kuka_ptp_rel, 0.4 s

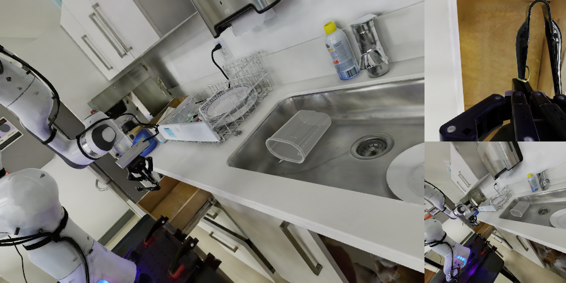R joints 41 14 6 -148 -1 162 -43, 300 330 54, -1 1 -100, -100 1 1, 6. Camera 164 -696 443, 38 84 -38, 63 -54 -55

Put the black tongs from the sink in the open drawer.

PTP_REL {A1 -0.88, A2 -0.04, A3 0.78, A4 -0.04, A5 -0.69, A6 -0.03, A7 0.53}
GRIP(0.4)
